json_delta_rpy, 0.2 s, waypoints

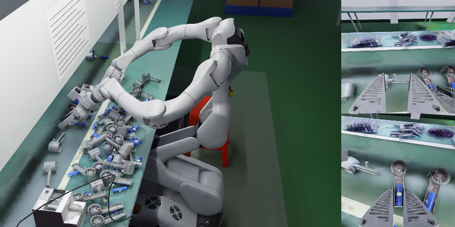R 480 31 47, 60 16 -79, 26 -97 0, 25. L 496 182 142, 75 -4 -66, -7 -100 -1, 71. Base. Camera -228 1625 1234, 11 -82 -56, -99 -13 0

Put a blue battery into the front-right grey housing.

{"right": {"position": {"x": -4.4, "y": -1.3, "z": 11.3}, "rotation": {"roll": -0.2, "pitch": 0.0, "yaw": 0.0}}, "left": {"position": {"x": 0.1, "y": 0.2, "z": 0.0}, "grip": 0.60}, "base": {"forward": -0.2, "left": -0.1, "turn_left": 0.0}}
